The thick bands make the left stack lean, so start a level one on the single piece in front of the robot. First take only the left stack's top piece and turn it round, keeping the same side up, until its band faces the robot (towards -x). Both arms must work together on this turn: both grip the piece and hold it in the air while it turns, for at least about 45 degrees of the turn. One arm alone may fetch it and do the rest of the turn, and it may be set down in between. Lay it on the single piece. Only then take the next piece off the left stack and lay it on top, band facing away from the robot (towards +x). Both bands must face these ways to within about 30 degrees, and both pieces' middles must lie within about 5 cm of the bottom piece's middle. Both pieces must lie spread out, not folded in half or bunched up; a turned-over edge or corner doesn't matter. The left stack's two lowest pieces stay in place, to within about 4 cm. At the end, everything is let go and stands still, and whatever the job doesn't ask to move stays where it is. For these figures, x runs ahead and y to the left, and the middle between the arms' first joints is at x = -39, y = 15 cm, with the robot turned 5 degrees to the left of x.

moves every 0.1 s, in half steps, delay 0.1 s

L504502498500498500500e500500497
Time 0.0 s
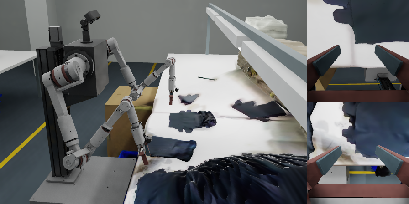C520 R490700578529596495492497400079e411688569 L526699780499600500490500400078e464677792

R500498506 L512508492503490497500e500502494
R500498506 L527514482502478491500e499502486
L541520473501470490500e500502479
L551522468502464489500e503500476
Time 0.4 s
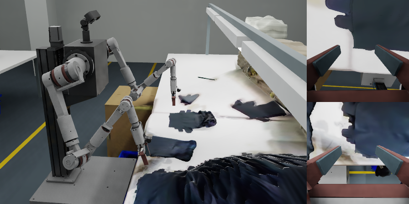C520 R489700578529596495492497400079e411688569 L534702776506600502510501401078e465677789

L559522465504460484500e501500472
L567522459502458480500e500502467
L570520456500458479500e501502466
L569518454499458477500e501500466
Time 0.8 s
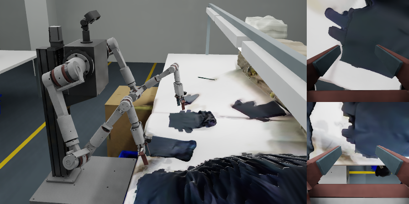C520 R489700578529596495492497400079e411688569 L548706768519598506539498408078e465677783

L566512454497460476500e500500465
L561508453497464476500e498500466
L557504452496468478500e501498469
L549502458495474479500e500498473
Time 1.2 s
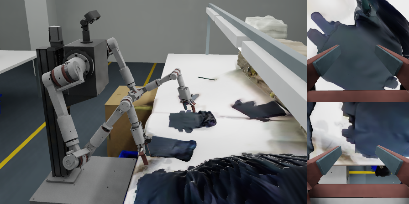C520 R489700578529596495492497400079e411688569 L565707757537592512565483425078e465677776

L539500466496480483500e499500477
L527500473498486487500e499498483
L513500482498492493500e498500490
L503502494e498500496
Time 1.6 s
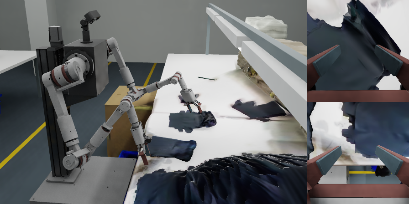C520 R489700578529596495492497400079e411688569 L571706752544589513569476432078e465677772

hold
L497502500
L496504499
L497504500
hold
L497502500500500500460
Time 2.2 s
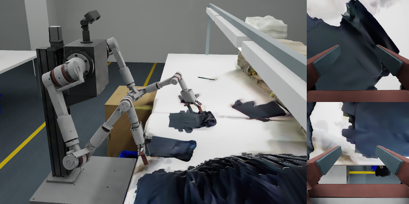C520 R489700578529596495492497400079e411688569 L571706752544589514569476432073e465677772

L499504499500500500460
L500506500500500500469
L499506501500500500488e502500518
L499506499e504500520
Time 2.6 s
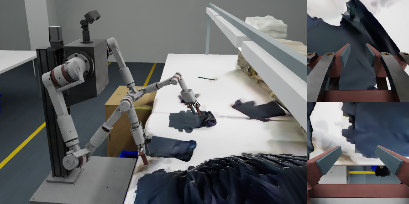C520 R489700578529596495492497400079e411688569 L570707752544589514570476432036e465677772

L501504501
L500504500
hold
L500504500
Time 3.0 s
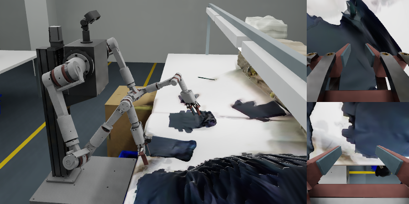C520 R489700578529596495492497400079e411688569 L570708752544589514570476432036e466677775

L500506500
L500506500e502500515
L499504499e502500518
L499502501
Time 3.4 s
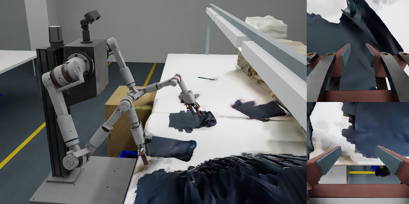C520 R489700578529596495492497400079e411688569 L570709752544589514570476432036e466677776

L500504500
L500506500
L500506500
L500504500
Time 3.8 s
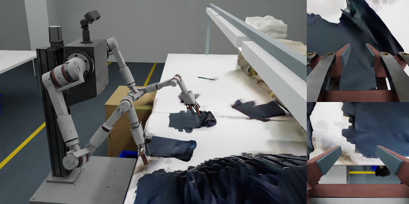C520 R489700578529596495492497400079e411688569 L570709752544589514570476432036e466677777

L500504500
L500504500
L499506501
L500506500
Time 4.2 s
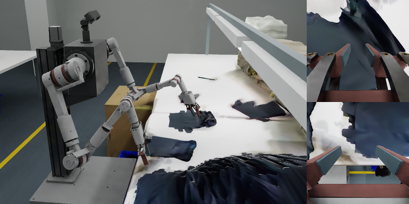C520 R489700578529596495492497400079e411688569 L570710752544589514570476432036e466677777

L500506500
L500504500
L500504500
L500500500
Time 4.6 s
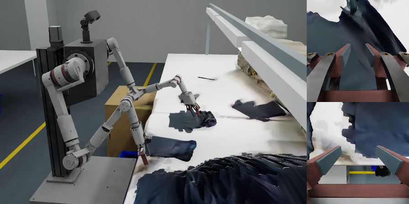C520 R489700578529596495492497400079e411688569 L571711752544589514569476432036e465677777

hold
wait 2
L500502500500500500464
L500500500500500500464
L500500500500500500477
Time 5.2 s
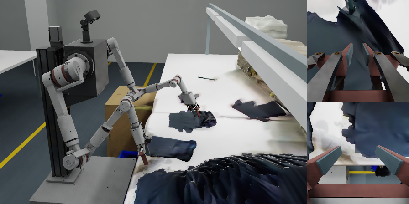C520 R489700578529596495492497400079e411688569 L571710751545588514569475432009e465677777

L499502499500500500492
L499502501500500500492
L499500501500500500492
hold
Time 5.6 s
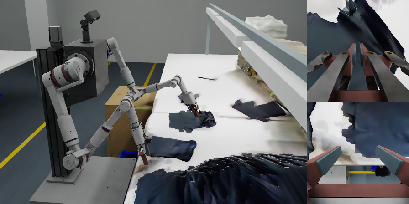C520 R489700578529596495492497400079e411688569 L571710751545588514569475432009e467676776

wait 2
L494490500506500511492
L490482502514500523492
L490472499514500526492
L487466499513498525492
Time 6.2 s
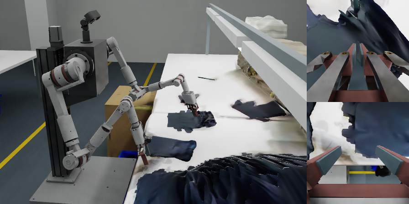C520 R489700578529596495492497400079e411688569 L568709753530593521572492431009e473671773

L482462499515498522492
L479460500515498519492e545452487
L472456499512498516492e535462494
L465450503510498512492
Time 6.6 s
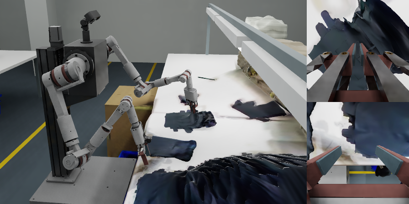C520 R489700578529596495492497400079e411688569 L560699753513594533573513433009e481662768

L458444502504500504492
L453440501
L448434501
L443428500498500496492
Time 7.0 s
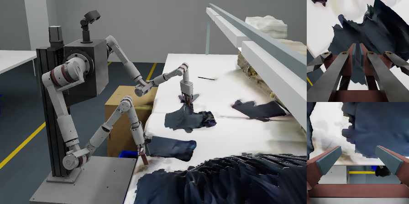C520 R489700578529596495492497400079e411688569 L551687754512593534573515433009e483660768

L446422497494502495492e506496508
L446418494491502495492e512488505
L460410488490502491492
L472406477485502487492
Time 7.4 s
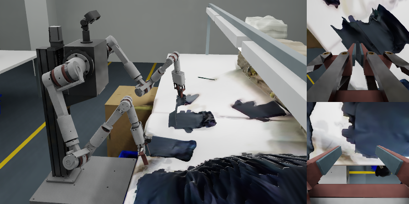C520 R489700578529596495492497400079e411688569 L539670752516594529573508432009e484659766

L486406465485502484492
L497410456486502482492
L505426453485500484492
L512440454484500485492e519466482
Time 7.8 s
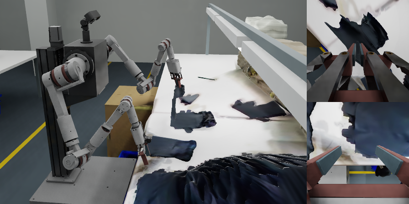C520 R489700578529596495492497400079e411688569 L537650743529594516572490432009e488652760

L507468474491502492492e514480499
L503492497
hold
hold
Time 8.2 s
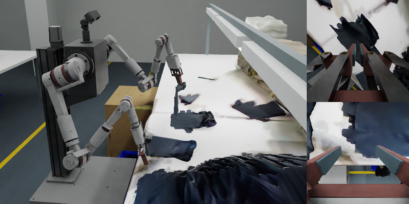C520 R489700578529596495492497400079e411688569 L538647741531594514572486432009e489648759

L506496487e503494497
L526490453501508496492e511480491
L547486413501518493492e518464484
L554486379501524493492e523450478
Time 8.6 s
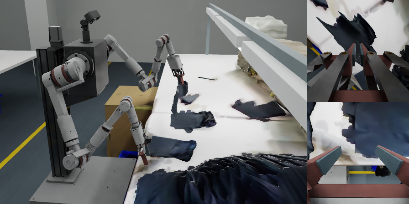C520 R489700578529596495492497400079e411688569 L544646730535593512566485427009e491644757

L554488354503524494492e527436473
L546496345503524494492e527426470
L538504348501522496492e523426469
L529514364499516499492e518426468
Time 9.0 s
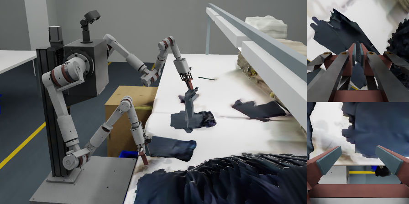C520 R489700578529596495492497400079e411688569 L555647693540592504550482415009e497629750

L521518384497510500492e514430472
L517518413e510438477
L514514440e506452481
L510508468500500500492e504472490
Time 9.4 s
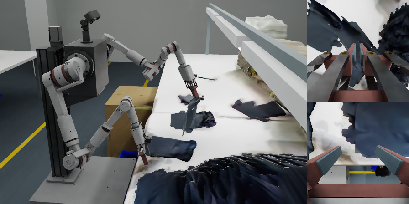C520 R489700578529596495492497400079e411688569 L558650676540592502547481414009e499619746

L504502490e501492499
hold
hold
hold
